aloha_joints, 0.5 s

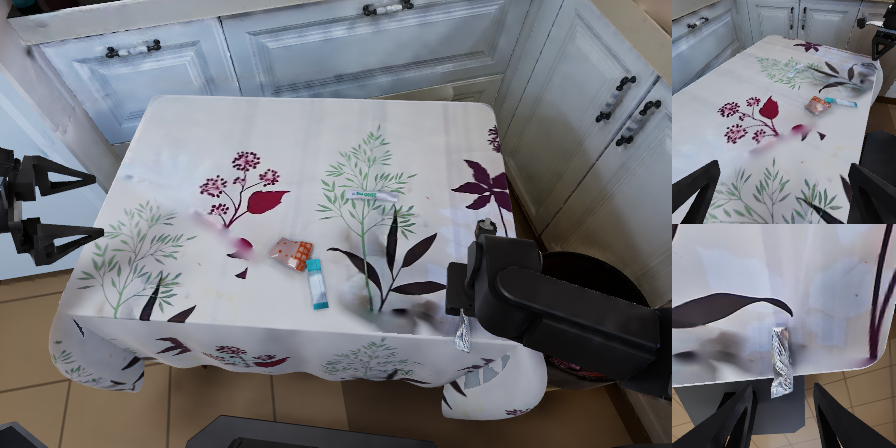R joints -117 50 102 -126 -118 -77 81, 451 -233 57, 0 -1 -100, -6 -100 1, 48. L joints 48 -66 -7 96 111 -34 -79, 502 333 195, 46 -79 -42, -87 -50 0, 99. Torso joints 300. Base. Camera 209 -78 677, 52 9 -85, 12 -99 -4
[0.831, -1.155, -0.123, 1.669, 1.946, -0.589, -1.383, 0.99, -2.039, 0.876, 1.777, -2.193, -2.055, -1.340, 1.413, 0.48, 0.300, 0.000, 0.000, 0.000]

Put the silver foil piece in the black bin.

[0.831, -1.155, -0.123, 1.669, 1.946, -0.589, -1.383, 0.99, -1.926, 0.875, 1.758, -2.218, -2.055, -1.361, 1.328, 0.48, 0.300, 0.000, 0.000, 0.000]
